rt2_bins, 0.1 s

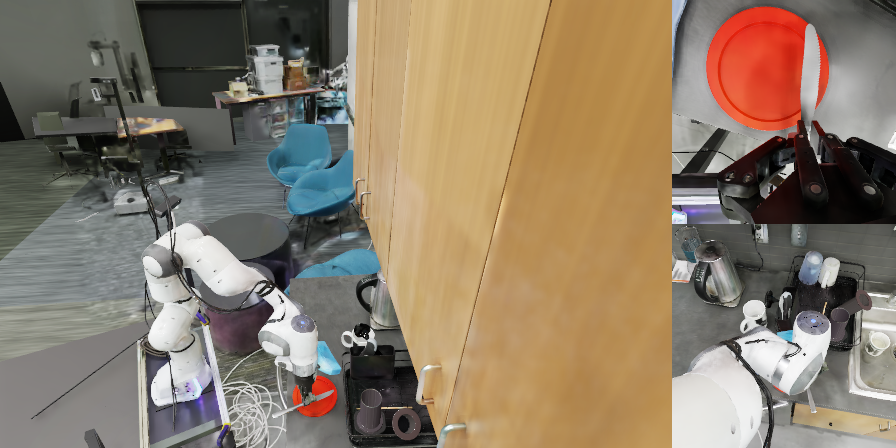R 327 -371 64, -2 -2 -100, 0 -100 2, 12. Camera 81 -1112 1205, 37 77 -51, 90 -43 0

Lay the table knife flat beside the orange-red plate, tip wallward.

0 126 118 128 128 128 114 254
